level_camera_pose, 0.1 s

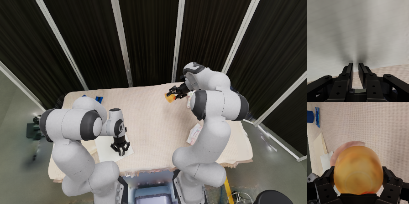R 102 1033 741, -74 67 -9, 67 74 7, 63. L -246 1180 379, 3 84 -55, 100 2 9, 12. Camera 1203, -2 83 56, 100 3 0
R526758435426567491567574507063 L439795345503584445600502509012

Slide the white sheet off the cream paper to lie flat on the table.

R526758435426567491567574507024 L451797350505586449599500511012
